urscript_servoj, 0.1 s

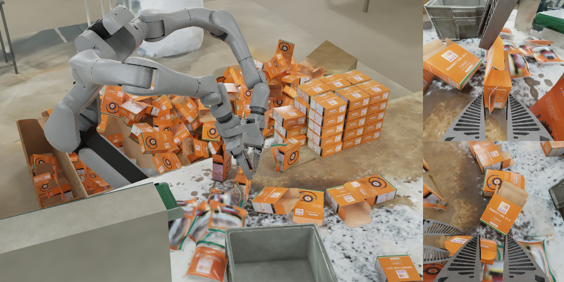R joints 66 -34 -129 -112 152 -20 -46, 539 -57 148, 37 10 -93, 28 -96 1, 51. L joints -43 49 135 -89 -68 -6 -35, 500 36 58, 6 -74 -67, -99 -14 7, 48. Camera 908 -1462 1270, -28 78 -56, 94 34 0
servoj([1.1535, -0.5925, -2.2560, -1.9496, 2.6521, -0.3404, -0.8034]) # right
rq_move(146) # right
servoj([-0.7544, 0.8507, 2.3482, -1.5453, -1.1911, -0.1122, -0.6086]) # left
rq_move(154) # left

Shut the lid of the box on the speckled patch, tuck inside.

servoj([1.1757, -0.5945, -2.2786, -2.0071, 2.6556, -0.2897, -0.8090]) # right
rq_move(156) # left
